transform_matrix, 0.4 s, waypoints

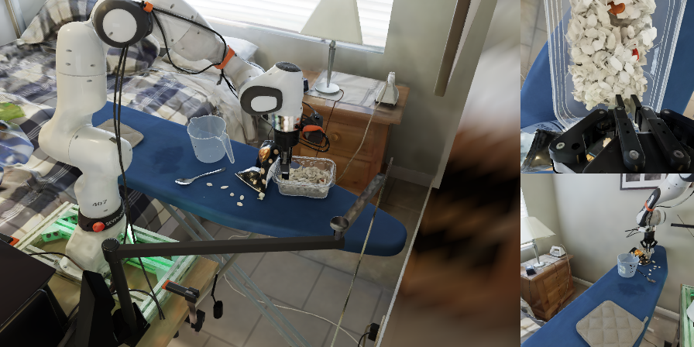R 353 -409 57, -5 -4 -100, -96 -29 6, 15. Camera -690 -792 914, 72 32 -61, 41 -91 0
matrix: 0.290 -0.956 -0.053 0.353 -0.957 -0.288 -0.037 -0.409 0.020 0.062 -0.998 0.057; gripper: 0.015

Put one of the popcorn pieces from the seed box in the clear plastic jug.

matrix: 0.223 -0.974 -0.041 0.365 -0.975 -0.223 -0.013 -0.361 0.004 0.043 -0.999 0.152; gripper: 0.000
